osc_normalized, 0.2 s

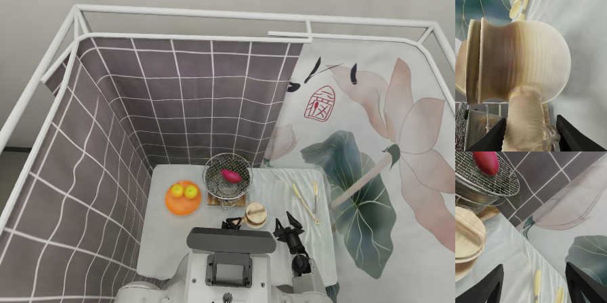R 368 -236 249, 93 29 -23, 37 -66 65, 59. L 371 -50 98, 65 -68 -35, -40 9 -91, 47. Camera 46 9 1389, 49 1 -87, 5 -100 2

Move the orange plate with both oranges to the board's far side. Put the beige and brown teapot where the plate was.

[0.000, 0.000, 0.000, 0.000, 0.000, 0.000, -0.34, 0.147, -0.122, 0.000, 0.002, 0.003, 0.087, 0.53]
